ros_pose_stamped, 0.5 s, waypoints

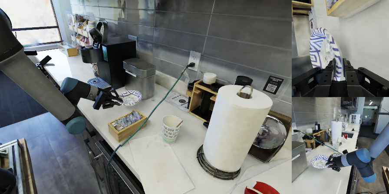R 598 54 67, 79 -17 -58, -57 12 -81, 14. Camera 234 -574 552, 57 63 -53, 75 -66 2
pose: {position: {x: 0.5979, y: 0.0543, z: 0.0672}, orientation: {x: -0.561, y: 0.690, z: -0.356, w: 0.285}}
gripper: {position: 0.0141}

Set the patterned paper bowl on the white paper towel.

pose: {position: {x: 0.5972, y: 0.0548, z: 0.1017}, orientation: {x: -0.559, y: 0.690, z: -0.359, w: 0.288}}
